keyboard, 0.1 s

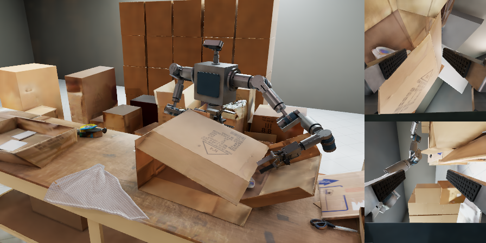R 357 635 1755, 83 4 -55, -3 100 1, 92. L 378 679 1189, -88 47 -10, -36 -78 -52, 81. Camera 862, 0 34 94, 100 0 0

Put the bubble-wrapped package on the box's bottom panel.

L> d2 r6
